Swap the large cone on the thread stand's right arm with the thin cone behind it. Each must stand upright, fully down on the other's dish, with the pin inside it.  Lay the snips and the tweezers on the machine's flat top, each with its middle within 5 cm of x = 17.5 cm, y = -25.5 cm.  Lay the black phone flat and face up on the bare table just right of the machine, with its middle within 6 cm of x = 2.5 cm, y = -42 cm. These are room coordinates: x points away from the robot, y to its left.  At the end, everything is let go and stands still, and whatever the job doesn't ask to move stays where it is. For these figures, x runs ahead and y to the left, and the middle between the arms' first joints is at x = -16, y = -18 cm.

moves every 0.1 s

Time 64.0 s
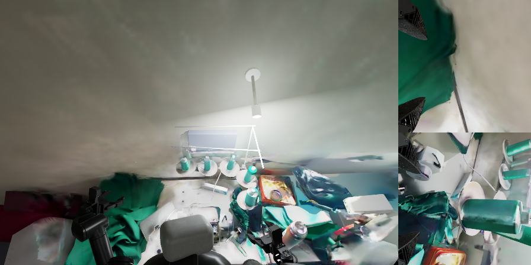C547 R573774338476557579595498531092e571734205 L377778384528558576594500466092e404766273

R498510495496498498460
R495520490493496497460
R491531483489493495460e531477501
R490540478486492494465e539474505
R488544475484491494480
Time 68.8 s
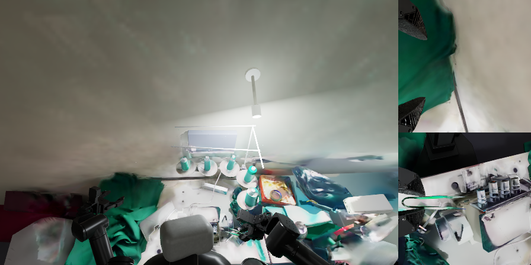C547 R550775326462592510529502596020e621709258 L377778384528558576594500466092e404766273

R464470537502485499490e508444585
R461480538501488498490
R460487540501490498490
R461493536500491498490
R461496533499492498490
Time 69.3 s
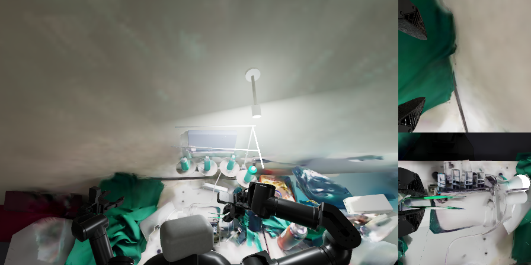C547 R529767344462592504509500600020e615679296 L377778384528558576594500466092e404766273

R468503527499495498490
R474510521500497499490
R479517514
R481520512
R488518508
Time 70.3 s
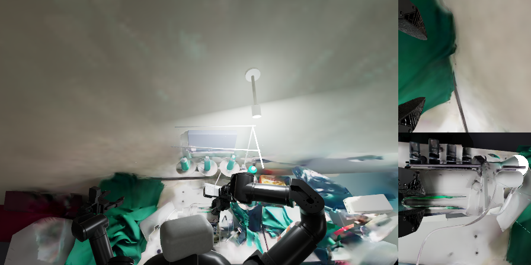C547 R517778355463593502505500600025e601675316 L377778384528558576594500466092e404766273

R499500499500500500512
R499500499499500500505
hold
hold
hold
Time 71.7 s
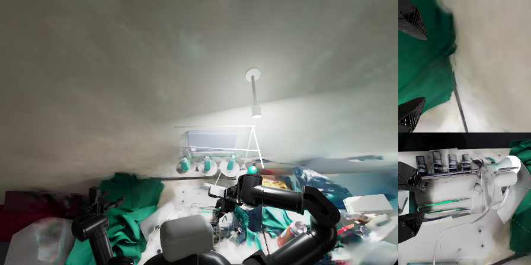C547 R523770350462592508520500598033e609676306 L377778384528558576594500466092e404766273

R523495480501519503500
R521499480501519503500
R520502481501519503500
R518505481501519502492
R516508482501519502492
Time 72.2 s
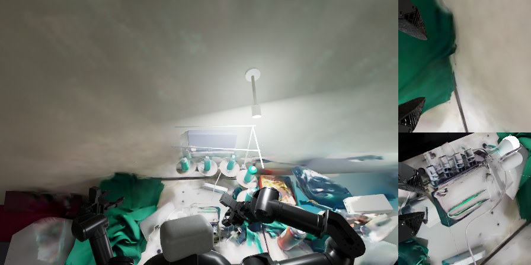C547 R533771341464590524553499585029e620687287 L377778384528558576594500466092e404766273

R514511482502519503493
R513514482501519503500
R511517482501519502500
R510519483501519502500
R509521481501519503500
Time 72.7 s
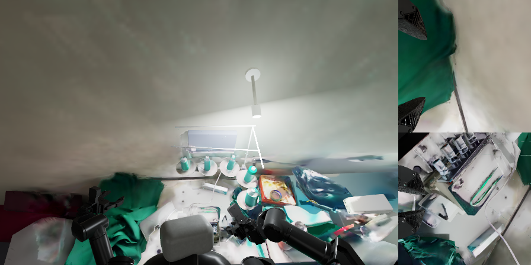C547 R540779334472588539579498561025e623705268 L377778384528558576594500466092e404766273

R509521482501519503500
R508521482501519502500
R508521482500519502500
R506522483500519502500
R505523485501519502500
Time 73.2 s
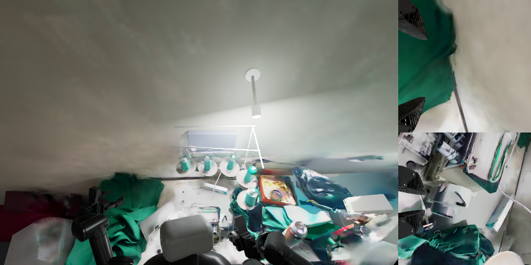C547 R545788329486585551595498530025e618717247 L377778384528558576594500466092e404766273

R501525484501518502500
R500526485501519502500
R497528487502519502500
R495529490502519502500
R492530492502519502500
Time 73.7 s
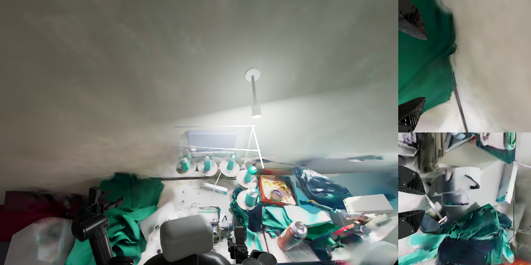C547 R547801325504582558600498496025e606730233 L377778384528558576594500466092e404766273

R491530495502519501500
R489532497502519502500
R489533499503519502500
R490537502503517503500
R489540505503516504500
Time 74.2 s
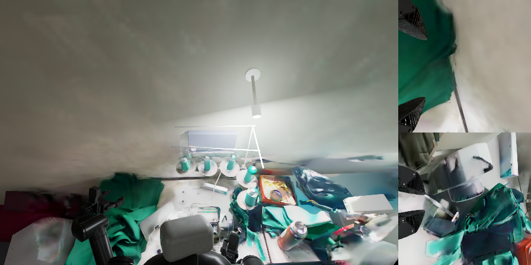C547 R544818326521578558593502463025e585746223 L377778384528558576594500466092e404766273

R493530506503511503500
R493521504501506502500
R498509503
R498502502
R499499501
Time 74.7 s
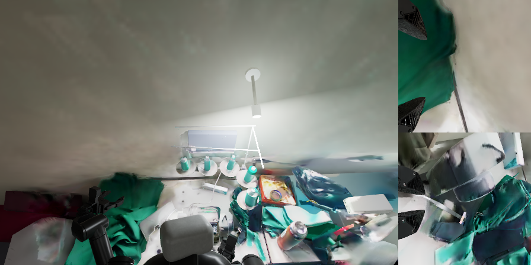C547 R542825327524578558590505456025e576751222 L377778384528558576594500466092e404766273

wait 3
R499505505
R500510509
R501513510
R502514510
R502511508
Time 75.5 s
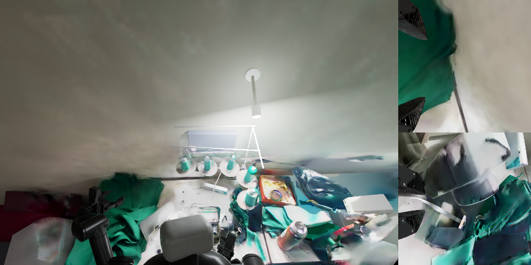C547 R542830331524578558590505456025e575754225 L377778384528558576594500466092e404766273

R503508506
R502506504
R502505503
R501503502500500500490
R501501501500500500490
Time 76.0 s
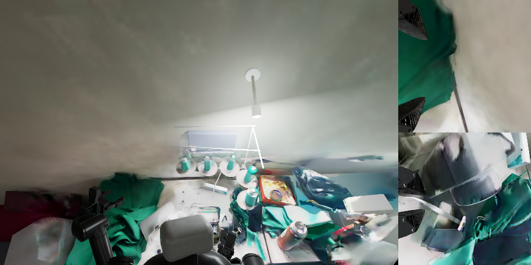C547 R543833332524578558590505456020e574755226 L377778384528558576594500466092e404766273

R500500500500500500492
hold
hold
hold
hold
R500500500500500500486
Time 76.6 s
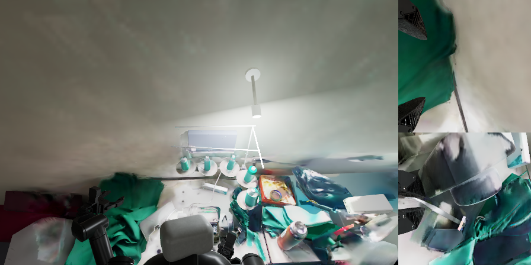C547 R543833332524578558590505456012e574755226 L377778384528558576594500466092e404766273

R500500500500500500486
R500500500500500500491
hold
hold
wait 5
R499495496
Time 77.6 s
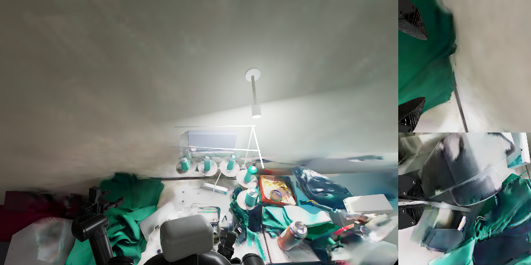C547 R543832332524578558590505456004e574755226 L377778384528558576594500466092e404766273

R498489493
R496480485
R495474480
R495479481
R497485486
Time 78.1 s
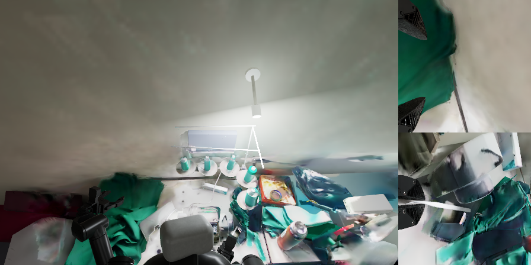C547 R541823325524578558590505456004e576750221 L377778384528558576594500466092e404766273

R499493493
R499497497
hold
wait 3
R507491499501495500497
R514483497501489500497
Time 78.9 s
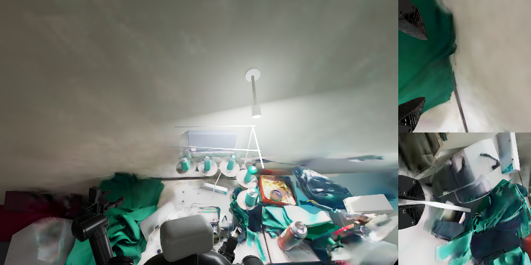C547 R542819324521578560592506461004e581745220 L377778384528558576594500466092e404766273

R523475495501485499497
R526470494501482499497
R526468495502481499497
R525469496502481499497
R520471496500480499497
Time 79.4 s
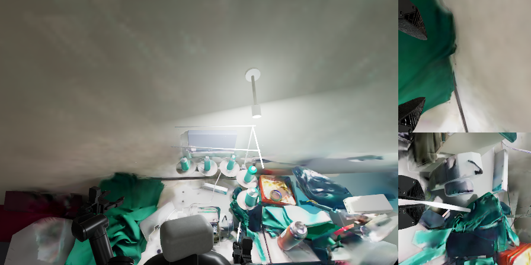C547 R552804322500576565599507492004e606717223 L377778384528558576594500466092e404766273

R517471498500480498497
R512470502500481498497
R510472503500481498497
R507471508501481498497
R506472509500482498497
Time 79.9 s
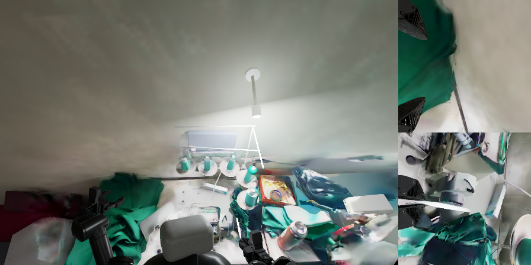C547 R555790323477576561596507528004e611693224 L377778384528558576594500466092e404766273

R503471512500482498497
R502471513501481498497
R498472514501481499497e505486511
R497475513501482498497e508490516
R492479513501481498497
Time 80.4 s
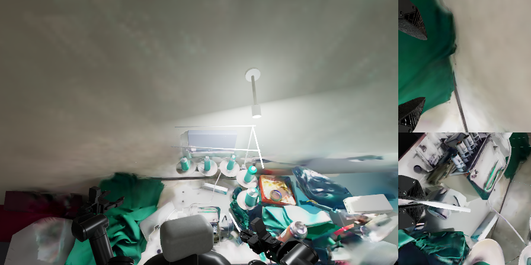C547 R553778327459577549581506559004e613686229 L377778384528558576594500466092e404766273

R488480513501481499497
R484482514501481499497
R481484514501481499497
R475487514501481500497
R472490515501481500497
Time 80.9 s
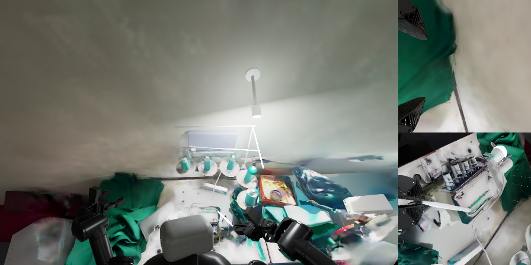C547 R542771332445577532556506583004e620689246 L377778384528558576594500466092e404766273

R469492514500481499497
R468492514500481499497
R467494514501480500497
R470498515501481500497
R475507515500482500497
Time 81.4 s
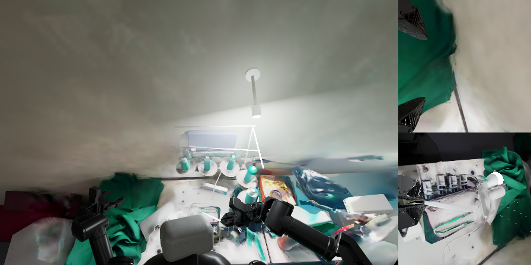C547 R527769339438578511524506597004e623696273 L377778384528558576594500466092e404766273

R478513515501483500497
R486516510500490500497
R493514504499495500497
R498512502
R499511500
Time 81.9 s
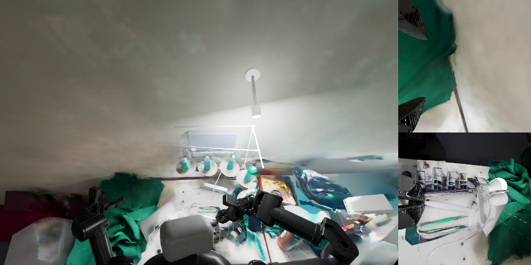C547 R522776342437578503511505599004e621700286 L377778384528558576594500466092e404766273

R500507500500500500515
R501503500500500500515
R500500501500500500513
R500500500499500500505
hold
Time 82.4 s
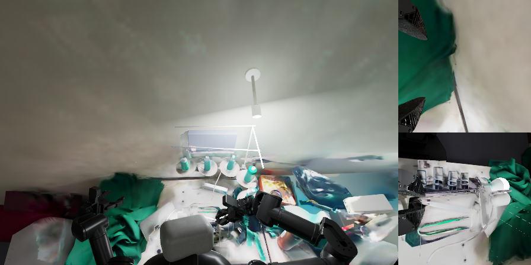C547 R522777342437578502511506599018e621700285 L377778384528558576594500466092e404766273

hold
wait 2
R506490499
R512480498
R525482495502508499500
R534490489503515498500
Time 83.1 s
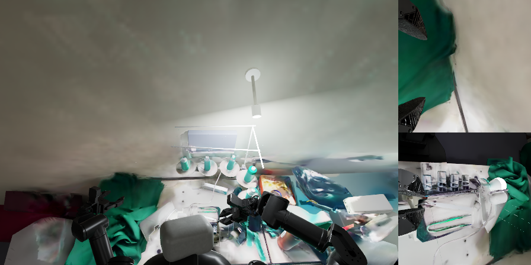C547 R528771340438578507518505598018e623697277 L377778384528558576594500466092e404766273

R538499484502519498500
R536503484501519498500
R534507484500519498500
R532508487500519498500
R529510489500519499540
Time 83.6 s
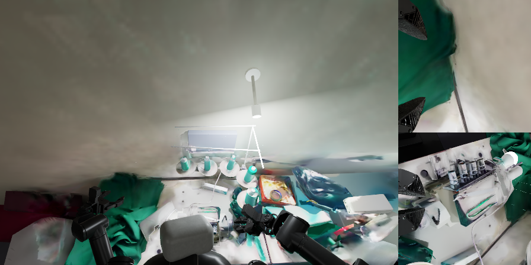C547 R546773335447580530550501587022e622690250 L377778384528558576594500466092e404766273

R527511491500519500540
R525513493499519500540
R524514495499519500540
R522514497499519501531
R522516497499519501520
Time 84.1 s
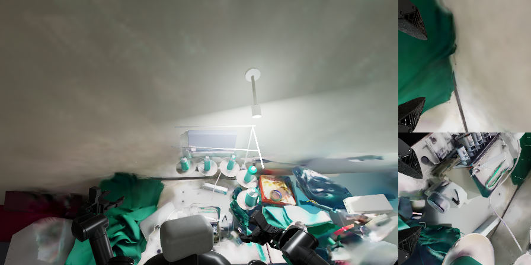C547 R559779333460580546576501565082e617687236 L377778384528558576594500466092e404766273

R521517499499519501508
R521518499498519501500
R521518501498519501500
R522519502499520501500
R521522504499519502500
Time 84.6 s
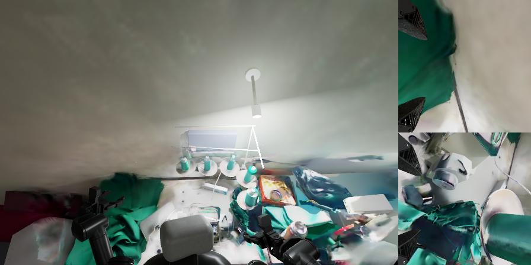C547 R570788335477580556594502535087e616690234 L377778384528558576594500466092e404766273

R519525504499519502500
R519528508499519502500
R518531509499518503500
R518536513499518503500e509524523
R518541515498519503500e510526532
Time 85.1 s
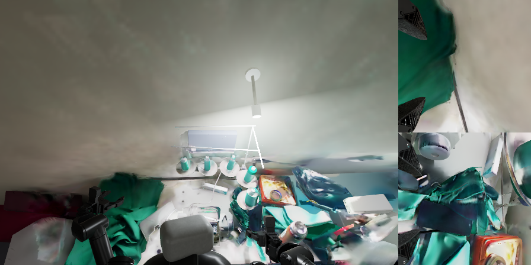C547 R580803341494579561600507500087e620698242 L377778384528558576594500466092e404766273

R515541518499517503500
R515540517499516503500
R511530509498511502500
R507520505498506501500
R503509502
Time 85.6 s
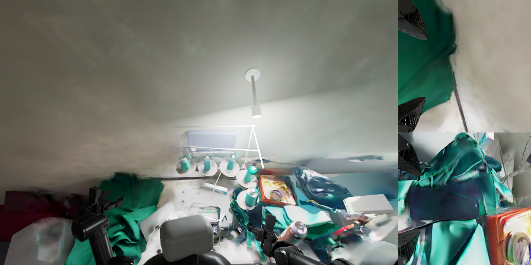C547 R586817348504580560597511480087e623704260 L377778384528558576594500466092e404766273

R501504500
hold
hold
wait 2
R500510504
R500520509
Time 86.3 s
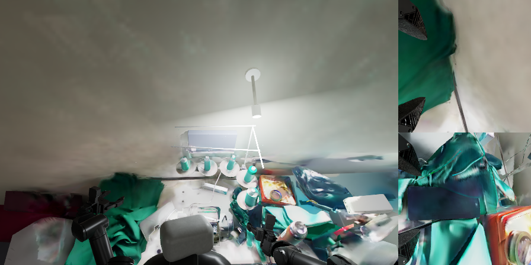C547 R587820349504580560597511479087e623705265 L377778384528558576594500466092e404766273

R500526510
R501528509
R500525505
R500521503
R500515502
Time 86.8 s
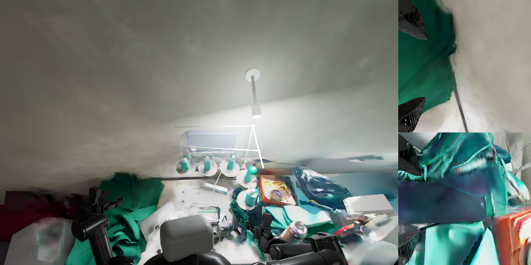C547 R587830354504580560597511479087e621707285 L377778384528558576594500466092e404766273

R500511502
R499506501500500500460
R499502499500500500460
R500500499500500500460
R500500500500500500460
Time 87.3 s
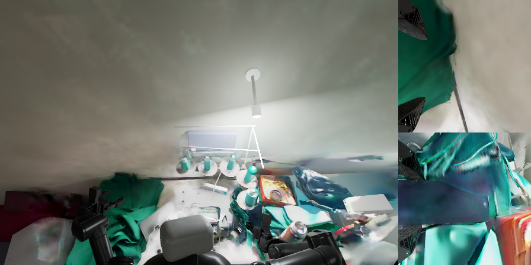C547 R587832355504580560597511479074e620708288 L377778384528558576594500466092e404766273

R500500500500500500460
R500500500500500500460
hold
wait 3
R500490498
R500479495
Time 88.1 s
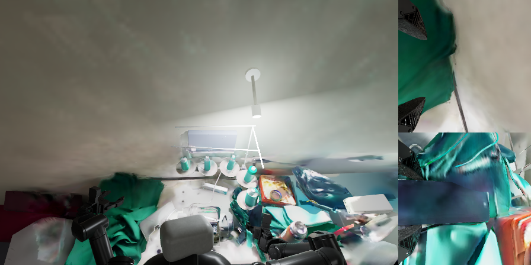C547 R587830353504581559597510480074e620707284 L377778384528558576594500466092e404766273

R501474491500494499490
R502474488500488498490
R503481487501485498490
R503485489501483498490
R503491486500482497490
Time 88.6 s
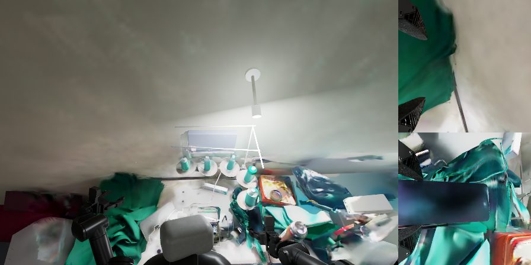C547 R587823344492582556600506506074e623705258 L377778384528558576594500466092e404766273

R504492485500482497490
R502493482499482497490
R503494482499482496490
R502494482499481497490
R502494481498481497490
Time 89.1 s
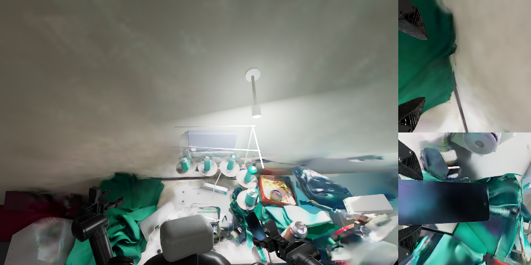C547 R587820334478585548592501540074e621701247 L377778384528558576594500466092e404766273

R503494481498481496490
R501495482499481496490
R499496482498481497490
R496497481498481497490
R492498484499481497490
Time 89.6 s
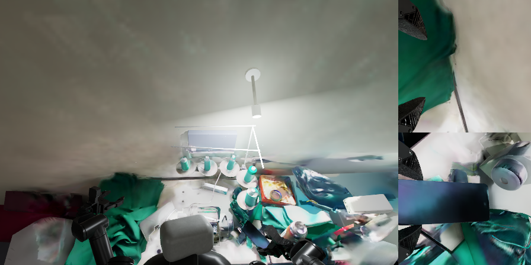C547 R587819324468588536572498569074e621697245 L377778384528558576594500466092e404766273

R489500483498481497490
R484502485498480497490
R479502487498480497490
R474504488498480498490
R471506489498480498490
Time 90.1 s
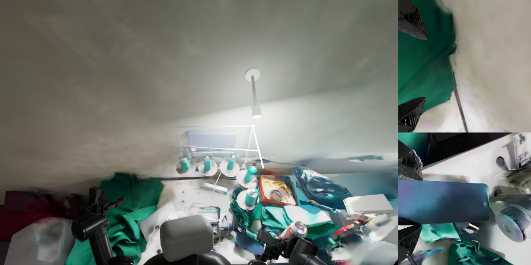C547 R578820317464591520544497590074e622696250 L377778384528558576594500466092e404766273

R469507489498480497490
R467507489498480497490
R466508489498480498490
R467510490498480498490
R471515492498482498490
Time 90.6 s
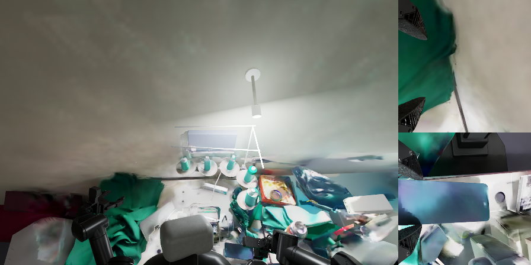C547 R564825312465594505510499599074e624700264 L377778384528558576594500466092e404766273

R474520494498485499490
R484520496499490499490
R492517498499495499490
R497513498
R497511498
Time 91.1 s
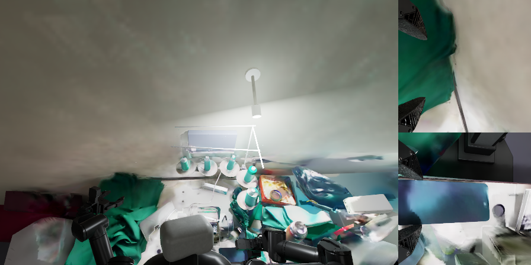C547 R558833311467594499498500600074e623705276 L377778384528558576594500466092e404766273

R498506498500499501514
R498502498500499501509
R499501499500500500508
hold
hold
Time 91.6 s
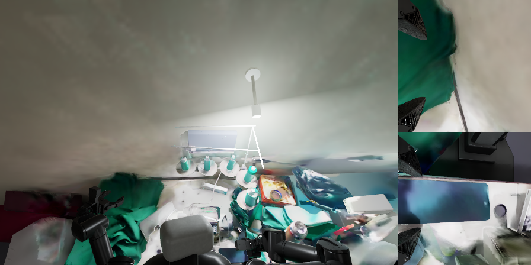C547 R558835311467594500498500600082e622706277 L377778384528558576594500466092e404766273

R498500498
hold
hold
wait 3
R504488500 L513496498501503499490
R507476500 L526492496502506499490
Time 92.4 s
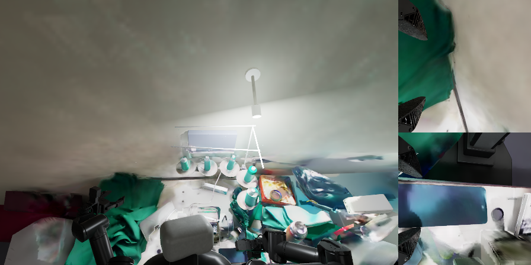C547 R558832309466594498497501600082e623705273 L380776384530558576593500464089e405766272

R513462507501501501486 L547486493504511498491
R516454510501502502486 L561482490505514497500
R521451520503505506488 L567479489505515496500
R524451525503507510495 L567479489505515496500e507503486
R531453529503509510500 L567480490506515497500e505502486
